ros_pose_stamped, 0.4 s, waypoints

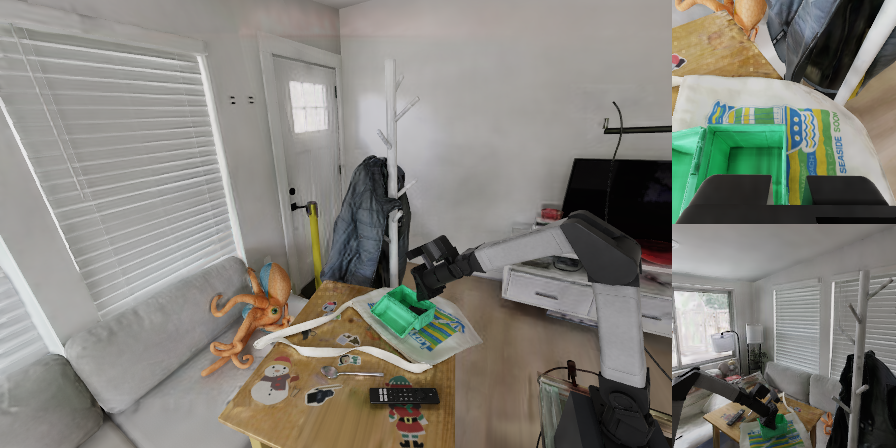R 445 -160 70, 65 -33 -69, -44 -90 1, 1. Camera 282 579 621, 49 -79 -36, -86 -51 -6
pose: {position: {x: 0.4449, y: -0.1597, z: 0.0700}, orientation: {x: 0.895, y: -0.208, z: 0.384, w: 0.094}}
gripper: {position: 0.0010}

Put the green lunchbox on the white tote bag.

pose: {position: {x: 0.4540, y: -0.1922, z: 0.0605}, orientation: {x: 0.886, y: -0.212, z: 0.400, w: 0.101}}
gripper: {position: 0.0000}
